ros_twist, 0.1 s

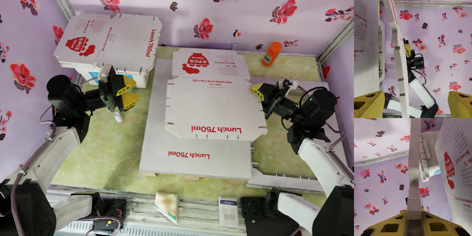R 343 -226 244, 63 77 -6, -18 7 -98, 8. L 320 136 294, 26 -97 0, 2 1 100, 59. Camera -6 10 803, 41 1 -91, -1 -100 -2

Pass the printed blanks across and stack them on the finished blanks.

right_twist: {linear: {x: 0.049, y: 0.050, z: 0.011}, angular: {x: -0.01, y: -0.01, z: 0.24}}
right_gripper: {position: 0.000}
left_twist: {linear: {x: 0.000, y: 0.000, z: 0.000}, angular: {x: 0.00, y: 0.00, z: 0.00}}
left_gripper: {position: 0.059}
